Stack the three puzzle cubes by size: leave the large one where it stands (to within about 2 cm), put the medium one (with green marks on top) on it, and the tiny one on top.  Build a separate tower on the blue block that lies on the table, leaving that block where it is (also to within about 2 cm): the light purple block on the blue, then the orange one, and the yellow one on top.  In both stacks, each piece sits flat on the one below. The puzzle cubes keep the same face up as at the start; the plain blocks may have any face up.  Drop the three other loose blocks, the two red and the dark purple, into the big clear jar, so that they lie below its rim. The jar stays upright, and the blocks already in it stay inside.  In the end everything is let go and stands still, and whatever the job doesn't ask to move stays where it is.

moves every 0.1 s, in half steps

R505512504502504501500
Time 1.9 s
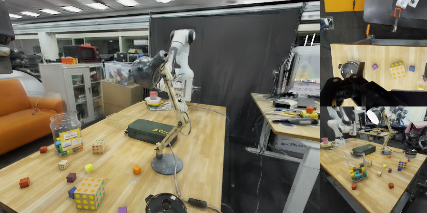C517 R430511315514597482410520538088e347445232

R510524508502510501500
R522550516504516501474
R534572523503522503474
R536576523503522503475
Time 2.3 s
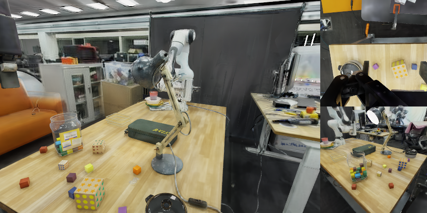C517 R432517316512598483412519543072e348442234

R542582525502524505485
R545584528505528504495
R547586529505530504500
R538568524503524503500
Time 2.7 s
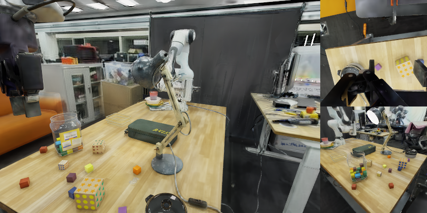C517 R437529320509598484417516553062e353436242

R538570524505526504500
R539572526505530504500
R543582530508534503500
R534568525505528504500
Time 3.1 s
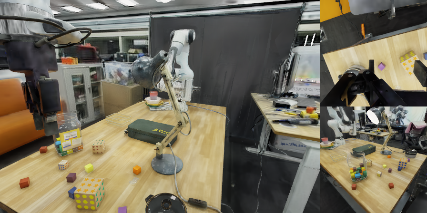C517 R443539323507599485424514563062e360431251

R536572525507530505500
R539574528507532505500
R544582532509536503500
R536562525506528502500
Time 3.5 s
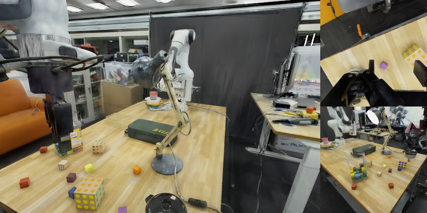C517 R447550327504599488433511573062e368428261

R538566524506530502500
R541568527508532503500
R546576531508536503500
R540562525506528502500
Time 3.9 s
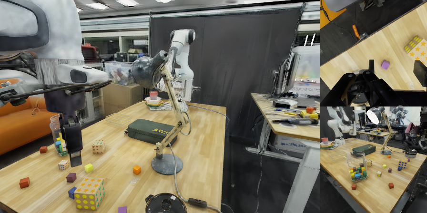C517 R451560330501600492443508582062e376427270

R544568526504528501500
R547572529506530502500
R552580533506532500500
R546568527504526499500
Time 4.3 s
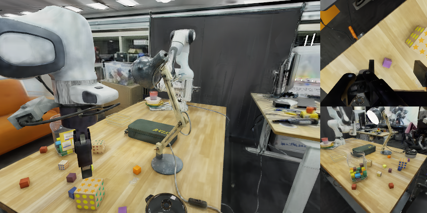C517 R455569333500600495454505588062e385427280

R548572527504526499500
R549576530504526499500
R555584532504528499500
R546570527503522499500
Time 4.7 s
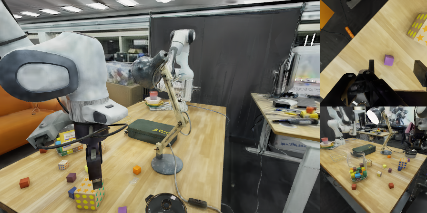C517 R460580336500600497464503593062e394430291

R547574529503522499500
R546576533503520499500
R545576535504520499500
R540566531504516499500
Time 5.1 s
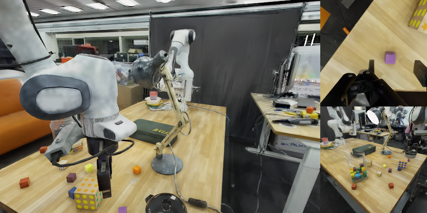C517 R465590339500600498472502596062e402436300

R536562523503514499500
R531554519503510499500
R526546517503508499500
R522538516504506499500
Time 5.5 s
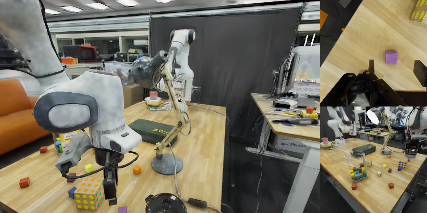C517 R468597341500600498477502597062e408440306

R520532515
R519524513
R518522510
R516520510
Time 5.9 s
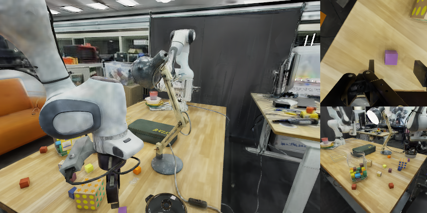C517 R469601342500600499478501598062e411443309

R514522509
R512520508
R512516508
R510510508
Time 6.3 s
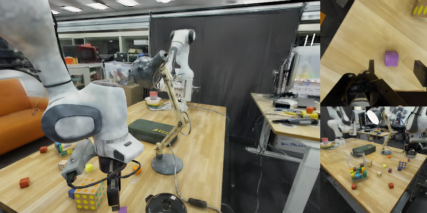C517 R469603342500600499478501598062e413445310

R510506508
R510502508
R511502506
R511502506
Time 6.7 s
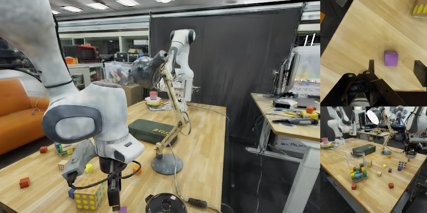C517 R469603342500600499478501598062e413445310

R509502505
R505502504
R503502503
hold
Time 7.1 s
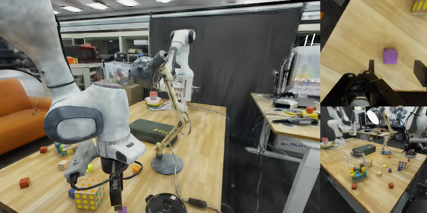C517 R470604343500600500478500598062e414446310

hold
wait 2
R504528501500502500500
R508558503498504499500
R508556503
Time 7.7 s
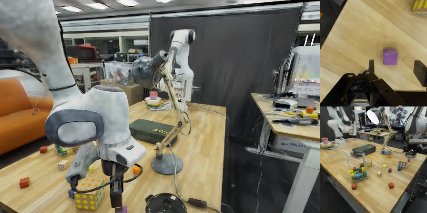C517 R471607343500600500479500598062e416447311

R508562503
R505558504
R505546504
R506538502
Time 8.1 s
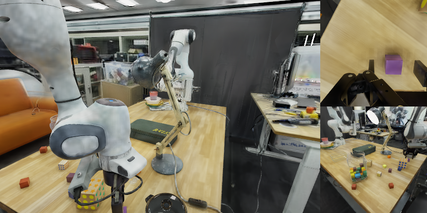C517 R471615343500600499480501598062e420453315

R506522502
R506510502
R503502503
hold
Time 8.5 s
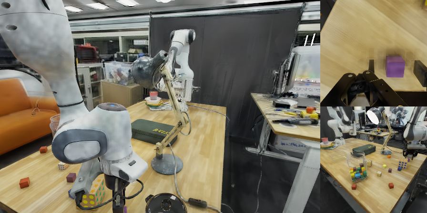C517 R471617343500600499480501598062e422455316

hold
hold
R500498500502500501460
R500498500500500500460
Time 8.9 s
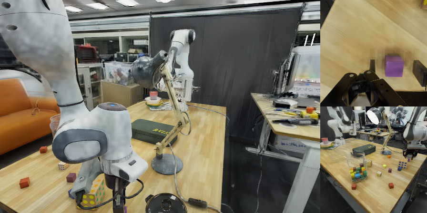C517 R471617343500600500480500598055e422455316

R501498498500500500460
R501498498500500500460
R499498497500500500460
R499498497500500500469
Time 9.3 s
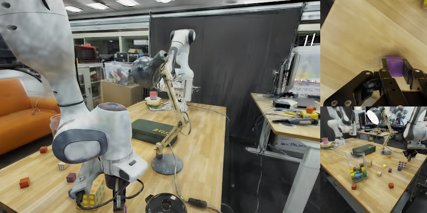C517 R472617343500600500480500598025e422455316

R498498499500500500475
R498498499500500500475
R498498499500500500475
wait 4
R498482499
R499464497
R491438501500504500490
R481416500499508502490
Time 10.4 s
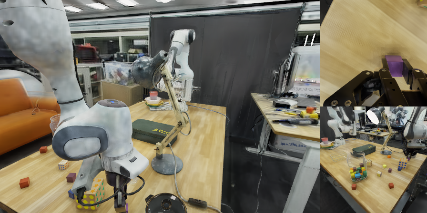C517 R473614344501600501480499598025e420453315

R450392510497520503490
R421374521497530503490
R388378535497542503490
R367388541499548504490
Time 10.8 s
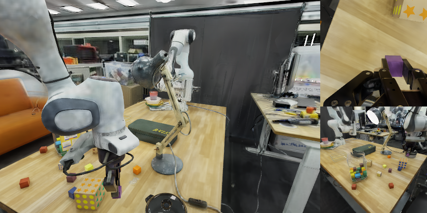C517 R465599349501600501494499600025e407443311

R367420530499548504490
R375448518497544501490
R387468507496542501490
R420482498496530501490
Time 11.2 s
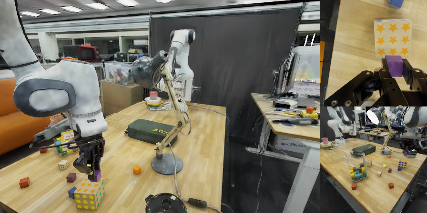C517 R447591355500600501515499599025e395436307

R425492501496528501490
R426498506496528499490
R417504513496530499490
R430502514499524497490
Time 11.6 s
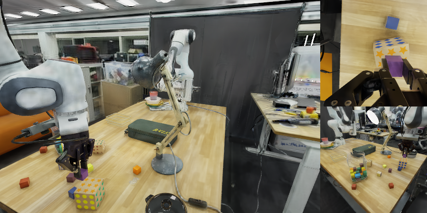C517 R435592357499600500527500596025e391434306

R433516517499524497490
R438528519499526497490
R443534518499524497490
R458546517498520499490
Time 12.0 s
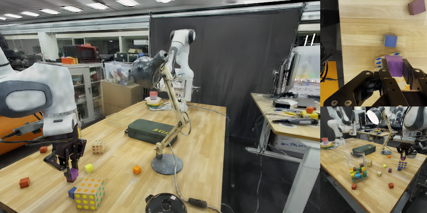C517 R426594360499600500536500593025e389435308

R475552512498516499490
R488554511498514499490
R497550509498512499490
R502544511498510499490
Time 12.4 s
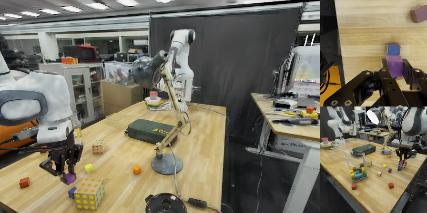C517 R423600360499600500541500591025e389438314

R504534514498508499490
R505530515498506499490
R504530512498506499490
R504530512
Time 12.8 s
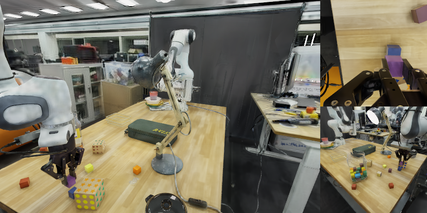C517 R423603360500600500542500591025e390440317

R503532510
R503526510
R503520510
R505514510
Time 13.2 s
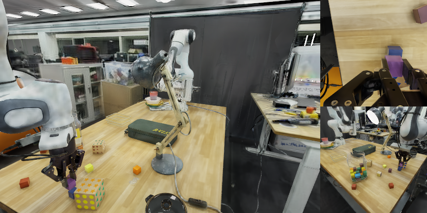C517 R423605360500600499542501591025e391441319

R505512510
R503510510
R502510507
R501508504
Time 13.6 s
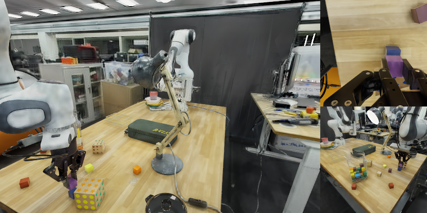C517 R423606361500600499543501590025e392442320

R499506504
R499502502
hold
hold
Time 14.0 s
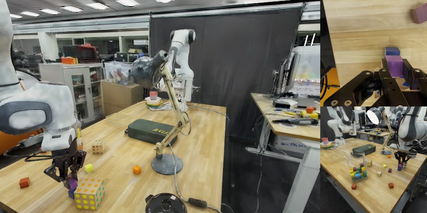C517 R423607362500600499544501590025e392443321

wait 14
R499506502
R500516506503502499490
R500524506
R499532504
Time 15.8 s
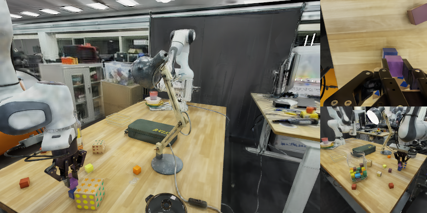C517 R423607363500600501544499590025e392443321

R501532498
R501528498
R502522501
R503516503
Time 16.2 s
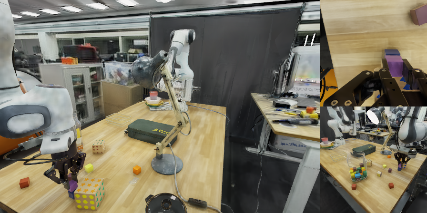C517 R423609362500600500544499590025e393444323

R503514503
R503514503
R503514503
R503512503
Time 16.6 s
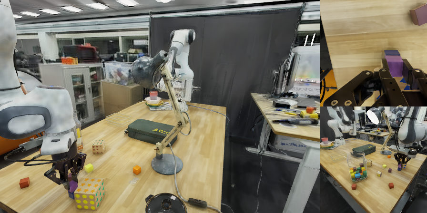C517 R423610362500600500545500589025e394445323

R503508503
R502504501
R502500501500498500521
R500498500500498500521
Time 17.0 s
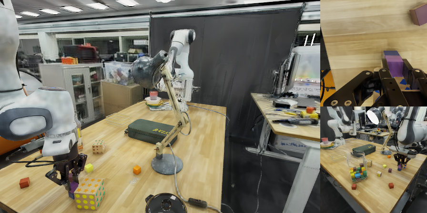C517 R423611363500600500545500589029e394446324

R500498500500498500521
R501498498500498500513
hold
hold
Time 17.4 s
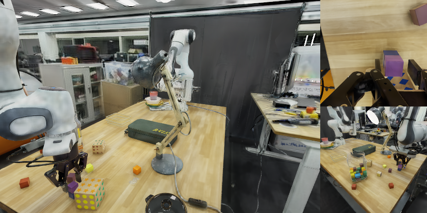C517 R423611363500600500544500590046e394446324

hold
hold
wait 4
R498482499499500502516
R498466499499500502516
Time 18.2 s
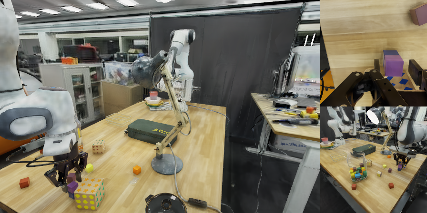C517 R424611363500600500544499590052e394445324

R498440499499500502514
R497414497497500501505
R510410508497502501500
R524414517
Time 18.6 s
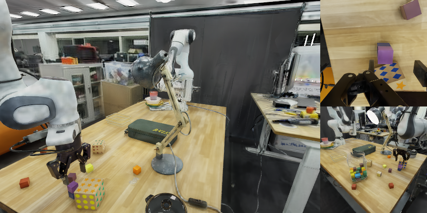C517 R427602365501600501544499590062e391441319

R541436527497508501500
R560456536497510501500
R571472544496510501500
R556486534496508501500
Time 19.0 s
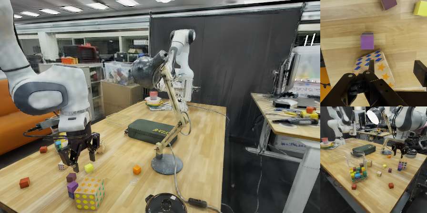C517 R435594370500600503547498588062e390439315

R561498536494508500500
R570510537494510500500
R580514543494510500500
R568516534494510500500
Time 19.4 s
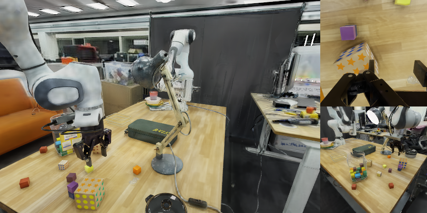C517 R444593376500600503551497586062e393441318

R570522537494510500500
R573528540493510502500
R581530547493512502500
R566528540493510502500
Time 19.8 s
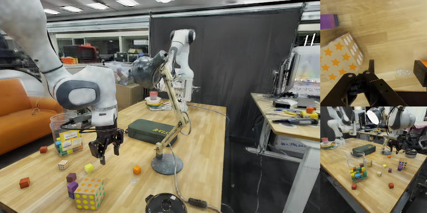C517 R454595381501600502553498584062e398446323

R568530543495510502500
R567532545495510502500
R568530547496510501500
R558528541497510501500
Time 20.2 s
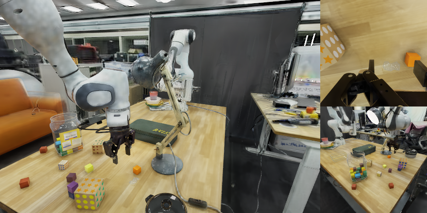C517 R464598386501600501556498583062e402452328

R549526536497508503500
R539524533497508503500
R534520531497506503500
R529518527497506503500
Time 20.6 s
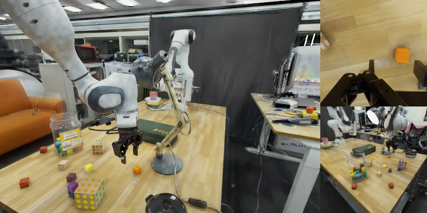C517 R471601390501600501557499582062e405457331

R524516523497506503500
R519514519497506503500
R515514518497506503500
R511516517497506503500
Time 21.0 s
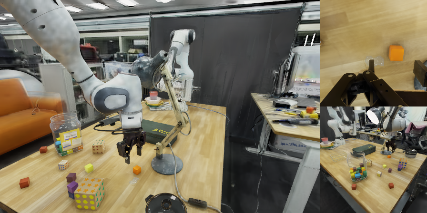C517 R474603392501600501558499582062e407460333

R511516517497506503500
R508516513497506501500
R504512512497506501500
R501508509499506502500
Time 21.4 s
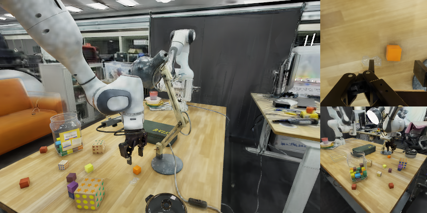C517 R475604392501600500558499582062e408462334

R499506508499506502500
R499504508499506502500
R499502508
R500502506
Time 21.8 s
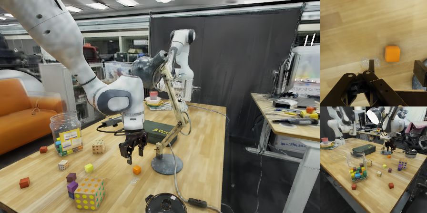C517 R475604393501600501559499581062e408462334

R499502504
hold
hold
hold
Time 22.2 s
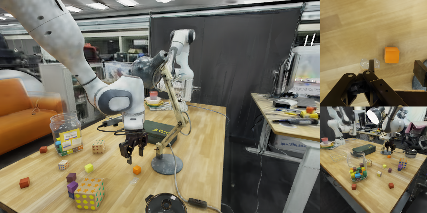C517 R475605394500600500560500580062e408463334

hold
hold
R504528501
R509558503497500501500
R509560503
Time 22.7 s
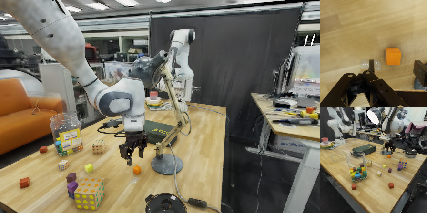C517 R475608393499600500560501580062e409465335

R511564504
R508560507
R507546509
R509536512
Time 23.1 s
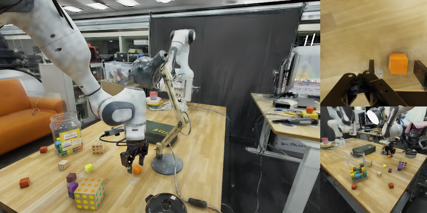C517 R475617393498600497560503580062e412471338

R509520510506502496500
R509510510506502496500
R507504509504502495500
R506500508
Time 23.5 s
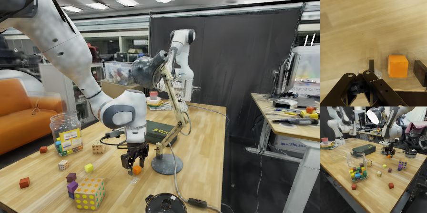C517 R476618393498600498561503579062e412473338

R504500506
R504500506
R503502503503500497460
R499502502503500499460
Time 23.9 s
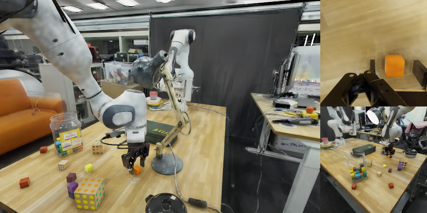C517 R477618394500600499561501579055e412473338

R498502499500498500460
R496500499500498500460
R499498497500498500460
R499498497500498500469
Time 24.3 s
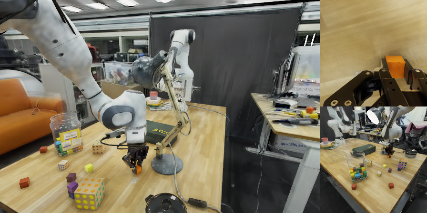C517 R476619394500600500561500579026e412473339

R499498497500498500475
R499498497500498500475
R499498497500498500475
hold
hold
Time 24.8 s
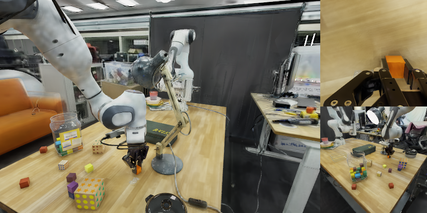C517 R476619394500600500561500579026e412473339

hold
R499498497
R499482497
R499466497
R492446493
